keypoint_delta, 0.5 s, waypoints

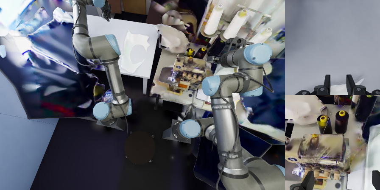R 432 660 442, 8 87 49, 98 1 -17, 88. L -291 849 1008, 4 99 9, 36 -10 93, 28. Camera 1092, 0 94 34, 100 0 0

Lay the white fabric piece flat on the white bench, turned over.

done
